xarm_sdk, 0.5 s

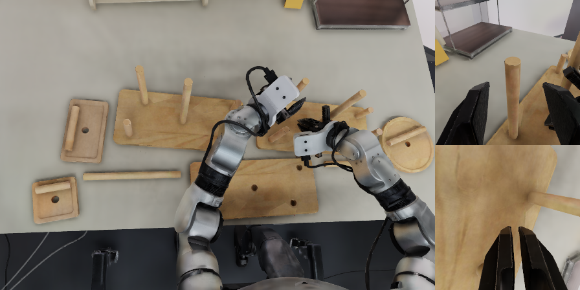R 392 -114 47, 54 32 -78, 73 28 62, 5. L 423 -51 155, 58 -79 -19, -81 -59 0, 45. Camera 146 204 704, 26 -15 -95, 0 -99 16
right.set_servo_cartesian([392.0, -113.7, 47.1, 141.3, -4.6, 114.8])
right.set_gripper_position(50)
left.set_servo_cartesian([422.8, -51.5, 155.2, 179.5, -78.8, -53.3])
left.set_gripper_position(473)

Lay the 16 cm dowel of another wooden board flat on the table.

right.set_servo_cartesian([391.9, -114.7, 28.4, 141.4, -5.3, 114.8])
right.set_gripper_position(37)
left.set_servo_cartesian([437.8, -66.8, 150.3, 177.2, -79.2, -50.7])
left.set_gripper_position(317)
